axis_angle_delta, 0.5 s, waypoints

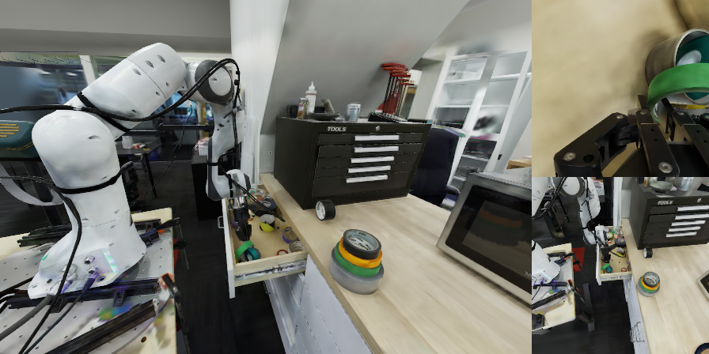R 413 60 -119, -2 -54 -84, -66 -63 42, 12. Camera 177 -538 457, 44 82 -36, 89 -46 3

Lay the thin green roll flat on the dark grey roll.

position: 1.1 1.2 7.3; rotation: 0.68 0.03 -0.74 1.6; gripper: 0.0
